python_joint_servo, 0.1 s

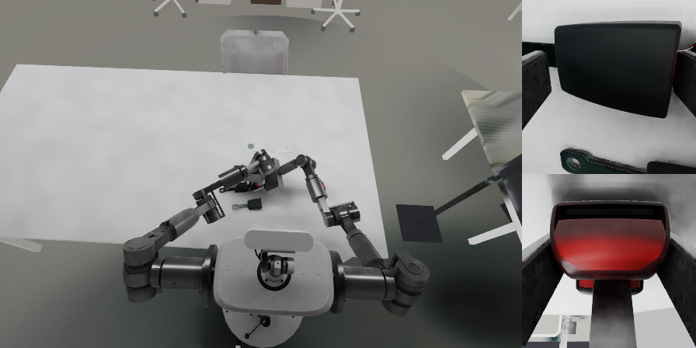R joints 150 -104 -100 -24 48 82 90, 530 88 26, -13 71 -69, -98 -19 -1, 50. L joints -133 -108 149 -61 -21 114 -68, 517 154 42, -4 30 -95, 15 -94 -30, 67. Camera -109 40 1359, 47 1 -88, 5 -100 1
right.servo_j([2.626, -1.809, -1.738, -0.417, 0.836, 1.438, 1.570])
right.gripper.move(0.050)
left.servo_j([-2.320, -1.884, 2.599, -1.066, -0.371, 1.988, -1.180])
left.gripper.move(0.067)

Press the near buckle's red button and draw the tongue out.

right.servo_j([2.619, -1.806, -1.740, -0.431, 0.837, 1.439, 1.581])
right.gripper.move(0.038)
left.servo_j([-2.320, -1.884, 2.600, -1.064, -0.372, 1.986, -1.178])
left.gripper.move(0.053)
